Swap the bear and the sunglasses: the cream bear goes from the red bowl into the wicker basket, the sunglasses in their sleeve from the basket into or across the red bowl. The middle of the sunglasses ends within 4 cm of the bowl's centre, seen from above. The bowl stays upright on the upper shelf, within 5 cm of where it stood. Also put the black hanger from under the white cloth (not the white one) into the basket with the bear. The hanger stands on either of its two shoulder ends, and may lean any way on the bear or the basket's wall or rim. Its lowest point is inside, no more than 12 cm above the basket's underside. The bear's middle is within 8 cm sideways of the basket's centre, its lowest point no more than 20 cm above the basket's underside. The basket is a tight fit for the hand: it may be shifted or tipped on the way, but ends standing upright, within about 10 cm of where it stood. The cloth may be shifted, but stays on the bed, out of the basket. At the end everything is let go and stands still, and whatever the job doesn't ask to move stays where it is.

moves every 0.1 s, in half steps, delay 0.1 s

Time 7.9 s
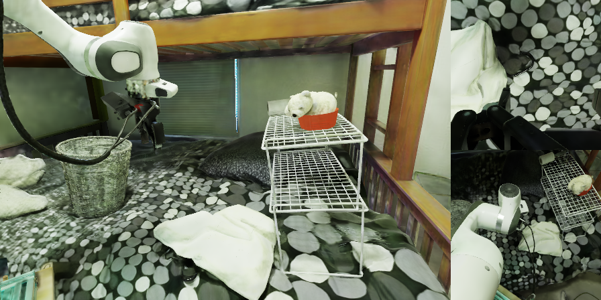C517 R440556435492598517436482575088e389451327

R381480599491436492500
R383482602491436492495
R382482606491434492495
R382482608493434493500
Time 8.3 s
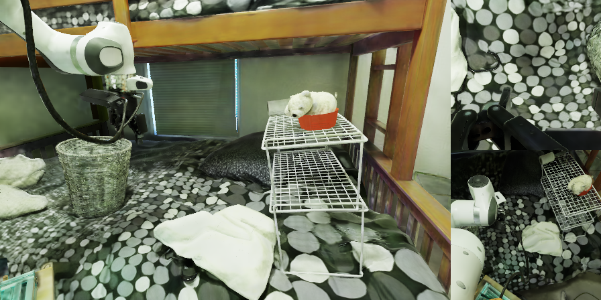C517 R419553449493599511415488551085e390452332

R381482609493436495500
R381482609491436494500
R381482611491436494500
R380482615491436494500
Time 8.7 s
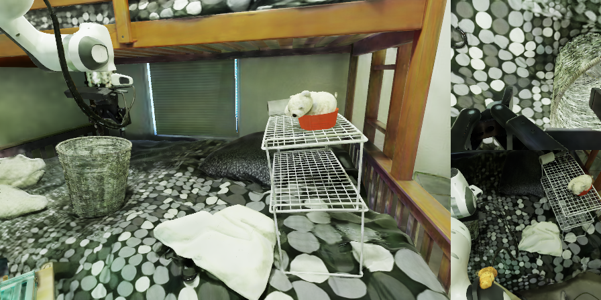C517 R399551463495600507403494521083e394455343

R380482617491436494500
R382482616491438494500
R386482615493440495500
R410486599493450497500
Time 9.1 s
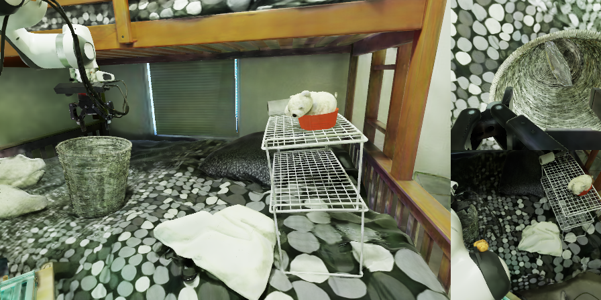C517 R379549477498600502401499490083e396461357

R431488582494460497500
R464490558494476499500
R489492539496486499500
R502490523498492500500
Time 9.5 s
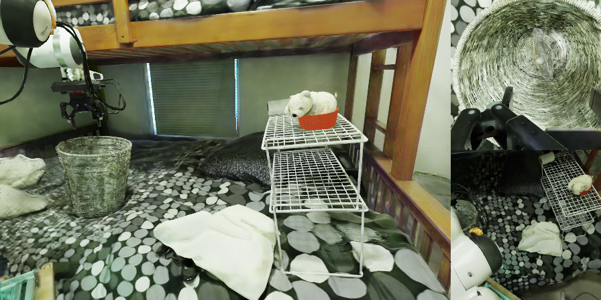C517 R367548487500600500404500472083e396469370

R508488514
R504488509
R505488505
R503492505
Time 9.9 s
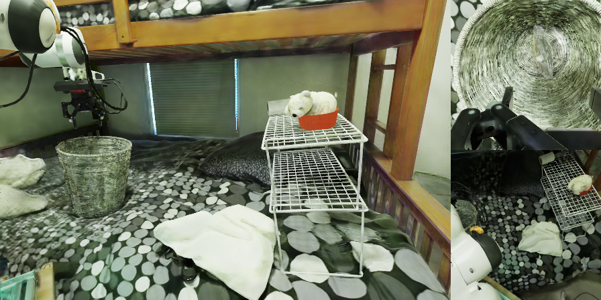C517 R368548489500600500405500470083e396471372

R501496504
hold
hold
hold
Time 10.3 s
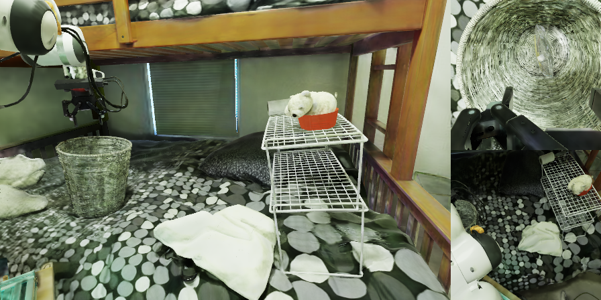C517 R368547489500600499405500469083e396471373

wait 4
R498524500496500501500
R498550502491500504500
R495578505487500506500
R494596509484498507500
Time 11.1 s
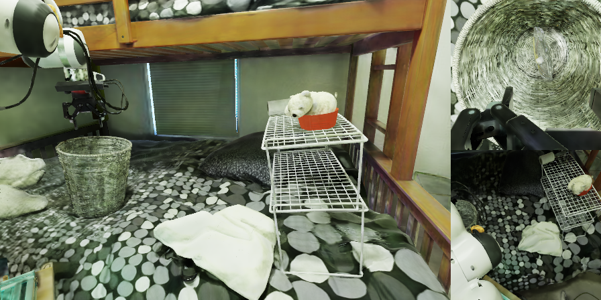C517 R368550489500600497405499469083e396473374

R494594511484498507500
R495594513484498507500
R495592515485500505500
R497582516487500506500
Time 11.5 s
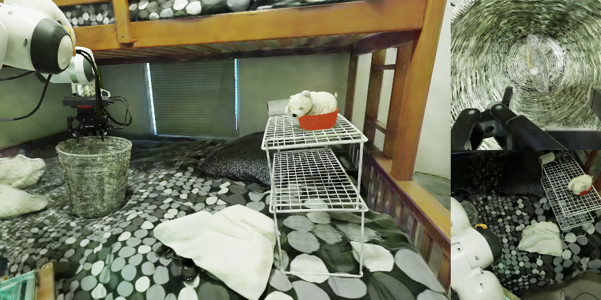C517 R367565489496599488405492468083e398480381

R495584515487498504500
R495588513489498504500
R495578513489498504500
R495582513491500502500
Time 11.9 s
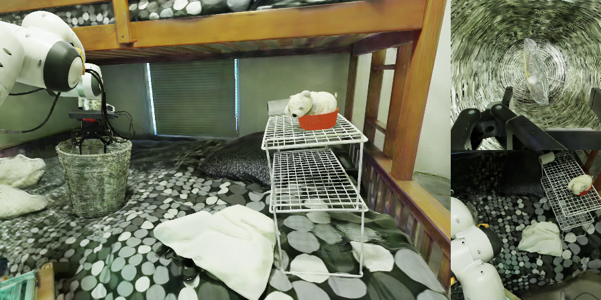C517 R366578490493598481406488468083e398489387

R495586513493500503500
R496574511
R494578511496500501500
R493582515
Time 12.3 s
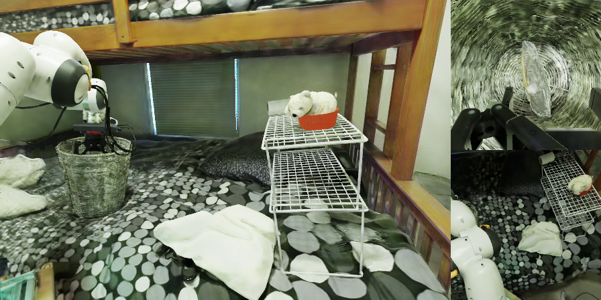C517 R365590490492597476406484469083e397496392

R495570517
R493578517
R493584517
R493568517
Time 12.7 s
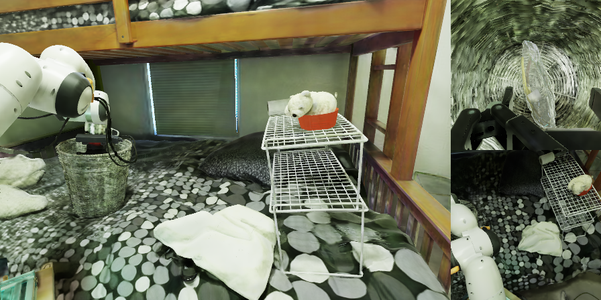C517 R363602490491596474406483469083e396503395

R493574515
R493576517
R495566515
R495562515
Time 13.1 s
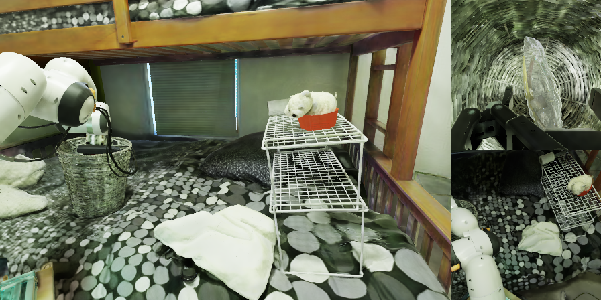C517 R362613490491596473407483469083e396508397

R495556515
R497550516
R499540516
R499534516
